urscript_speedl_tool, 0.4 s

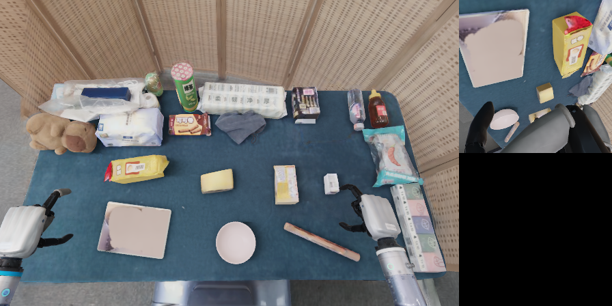R 319 691 113, -64 73 23, 0 -30 95, 87, tips -33 81 128, -50 155 132, -43 84 83, -61 79 77, -73 80 61. L -401 638 82, 54 77 33, -3 -38 92, 99, tips 21 74 137, 30 162 139, 29 76 82, 46 81 73, 59 83 56. Camera 860, 1 93 37, 100 -1 0

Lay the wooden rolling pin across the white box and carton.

speedl(in_tool([-0.098, -0.194, 0.125, 0.01, -0.51, 0.88]), a=5) # right
rq_move(105) # right
set_thumb([0.009, 0.021, -0.016]) # right
set_index([0.001, -0.028, 0.004]) # right
set_middle([0.000, 0.000, 0.000]) # right
set_ring([0.000, 0.000, 0.000]) # right
set_little([0.000, 0.000, 0.000]) # right
speedl(in_tool([0.000, 0.000, 0.000, 0.00, 0.00, 0.00]), a=5) # left
rq_move(0) # left
set_thumb([0.000, 0.000, 0.000]) # left
set_index([0.000, 0.000, 0.000]) # left
set_middle([0.000, 0.000, 0.000]) # left
set_ring([0.000, 0.000, 0.000]) # left
set_little([0.000, 0.000, 0.000]) # left
